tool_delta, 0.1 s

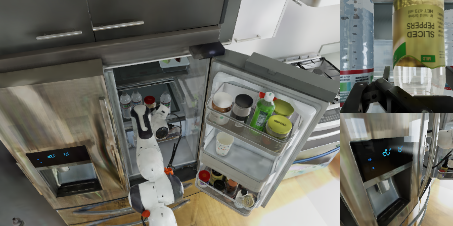R -119 1128 1126, -24 33 91, -97 0 -25, 82. Camera 1235, 0 73 69, 100 0 0

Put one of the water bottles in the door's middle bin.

R501501498500500500501
